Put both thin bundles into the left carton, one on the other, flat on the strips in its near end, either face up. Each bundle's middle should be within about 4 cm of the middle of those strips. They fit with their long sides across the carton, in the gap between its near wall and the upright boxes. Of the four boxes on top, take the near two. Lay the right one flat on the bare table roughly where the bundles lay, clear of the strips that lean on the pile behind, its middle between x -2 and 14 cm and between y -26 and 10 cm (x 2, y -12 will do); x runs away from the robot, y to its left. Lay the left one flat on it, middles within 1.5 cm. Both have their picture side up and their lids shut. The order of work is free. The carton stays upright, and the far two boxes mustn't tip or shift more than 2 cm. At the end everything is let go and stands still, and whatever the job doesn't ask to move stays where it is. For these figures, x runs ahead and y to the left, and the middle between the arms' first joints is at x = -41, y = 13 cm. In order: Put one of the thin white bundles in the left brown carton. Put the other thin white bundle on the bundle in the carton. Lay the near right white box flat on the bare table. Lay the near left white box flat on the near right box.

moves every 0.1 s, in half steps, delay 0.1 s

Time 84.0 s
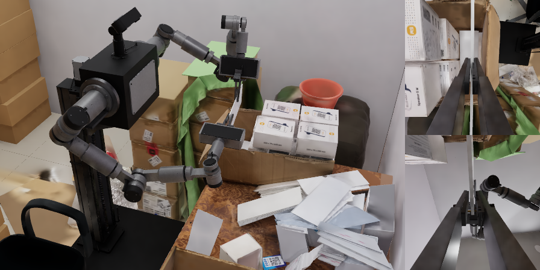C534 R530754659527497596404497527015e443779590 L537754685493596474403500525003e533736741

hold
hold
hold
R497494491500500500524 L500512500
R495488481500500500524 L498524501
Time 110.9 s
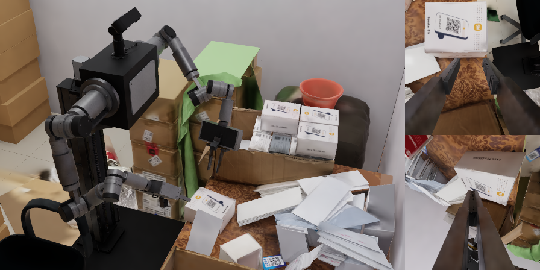C534 R490792576574562529438545564000e395797576 L511793619480590463413501550031e509753707

hold
R525478523502496499500 L511462519499496498509
R551454547502488499500 L524426538497492497509
R561444557499484498500 L531414544496492495514
R562442552499486498500 L531416544497492497510
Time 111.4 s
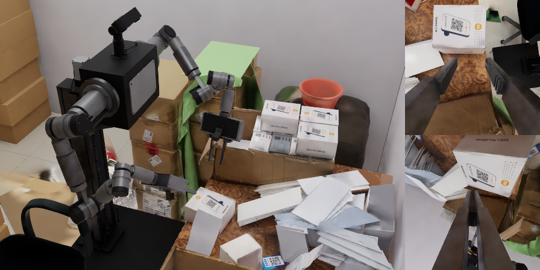C534 R497787583572561533434544561000e406796575 L514783624482590461412502547042e511751709

R560444553499486498500 L530414542497492497514
R558444555499486498500 L530416542496490495510
R558446555500486500500 L528416543496490495515
R561444557500486500500 L529414545498492494511
R558444555499486498500 L530412542496492495514
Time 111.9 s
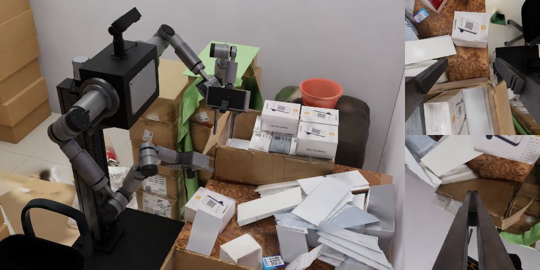C534 R513773598567561542427544551000e431787574 L522760636489590457408507539067e518743712

R559442557499484498500 L530412542496492495510
R533468533500492500500e545468518 L515452524
R507490508e514490514 L505486507e495494493
Le493504492
hold
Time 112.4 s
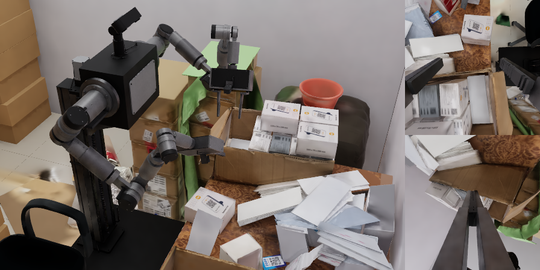C534 R522764607563561547423544546000e444779577 L526746643493589455407510535079e521735713

hold
hold
L510502503e501500502
L533506514500498500500e507500512
L563510528500496500500e515502522
L591512546500494500500e521500533
